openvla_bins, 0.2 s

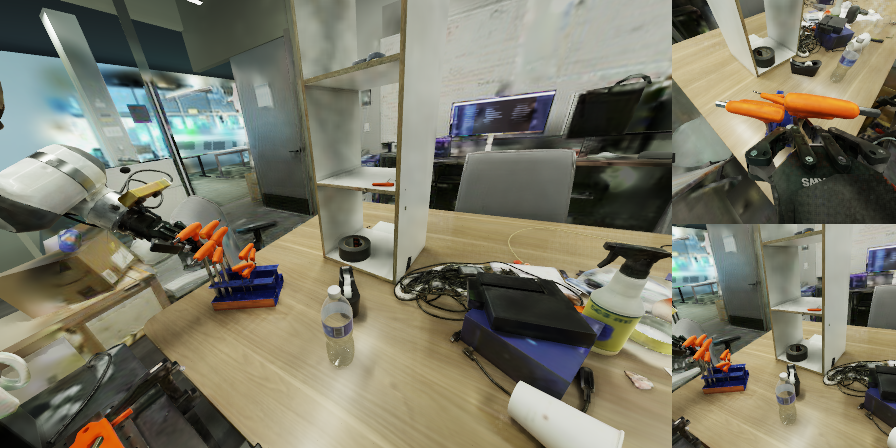R -383 66 595, 78 49 39, 19 41 -89, 11. Camera 487, -8 -91 -41

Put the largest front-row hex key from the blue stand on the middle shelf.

127 112 121 128 128 128 0
